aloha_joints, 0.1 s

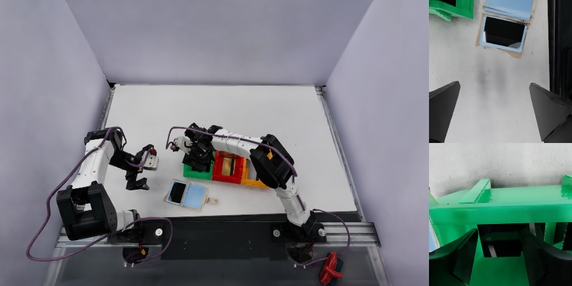R joints 50 128 98 -41 -11 -24, 284 72 26, 5 37 -93, 98 -22 -4, 54. L joints 11 76 56 -82 42 109, 183 252 137, -3 -68 -74, -100 5 0, 90. Camera -169 17 957, 52 -1 -86, 0 -100 1
[0.196, 1.328, 0.971, -1.436, 0.728, 1.896, 0.98, 0.876, 2.236, 1.705, -0.722, -0.196, -0.426, 0.59]

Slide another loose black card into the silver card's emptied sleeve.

[0.196, 1.328, 0.971, -1.436, 0.728, 1.896, 0.98, 0.877, 2.219, 1.715, -0.719, -0.173, -0.430, 0.56]
